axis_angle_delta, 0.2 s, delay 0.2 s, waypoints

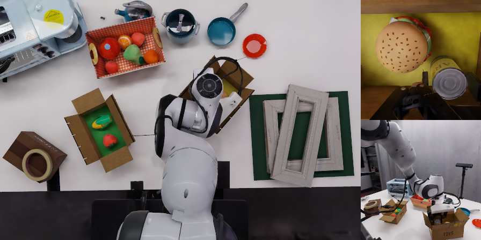R 569 -118 60, -1 -2 -100, -75 66 -1, 56. Camera 441 -23 1165, 6 -2 -100, 0 -100 2

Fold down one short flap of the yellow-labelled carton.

position: 0.4 0.0 0.0; rotation: 0.89 -0.38 0.27 1.3; gripper: 5.6
